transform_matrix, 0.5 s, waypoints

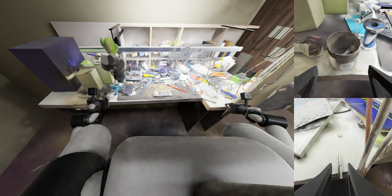R 446 -554 20, 83 -7 -55, -9 -100 0, 23. L 461 370 50, 91 10 -41, 11 -99 0, 73. Base. Camera 63 58 489, 69 -1 -72, 0 -100 2
right matrix: 0.545 -0.085 0.834 0.446 -0.047 -0.996 -0.071 -0.554 0.837 -0.001 -0.547 0.020; gripper: 0.023
left matrix: 0.407 0.108 0.907 0.461 0.048 -0.994 0.097 0.370 0.912 0.004 -0.410 0.050; gripper: 0.073
base: 0.000 0.000 0.000

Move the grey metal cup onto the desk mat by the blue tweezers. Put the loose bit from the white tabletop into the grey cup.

right matrix: 0.538 -0.069 0.840 0.450 -0.035 -0.998 -0.060 -0.552 0.842 0.003 -0.540 0.021
left matrix: 0.416 0.110 0.903 0.462 0.050 -0.994 0.098 0.370 0.908 0.004 -0.419 0.044
